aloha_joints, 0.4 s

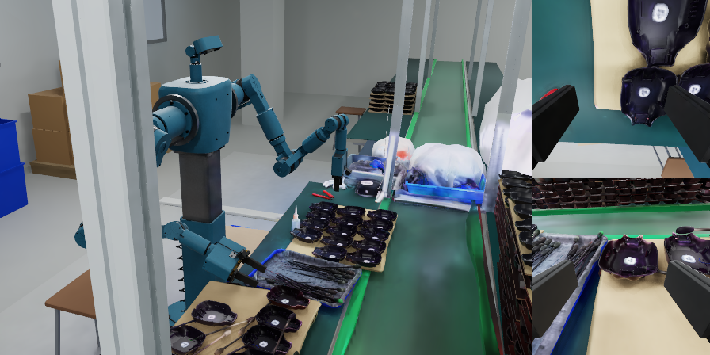R joints 70 -87 72 116 -30 -31 -148, 384 -398 120, 93 5 -37, 3 -100 -4, 72. L joints -116 -87 106 -109 -12 134 -23, 456 431 123, -1 2 -100, 3 -100 -2, 72. Camera 850 -1618 913, -32 88 -34, 94 34 0
[-2.029, -1.514, 1.845, -1.895, -0.214, 2.330, -0.399, 1.00, 1.218, -1.523, 1.256, 2.019, -0.531, -0.538, -2.592, 1.00]

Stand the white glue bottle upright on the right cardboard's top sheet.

[-2.029, -1.514, 1.845, -1.895, -0.213, 2.330, -0.399, 1.00, 1.329, -1.374, 1.017, 2.020, -0.442, -0.605, -2.611, 1.00]
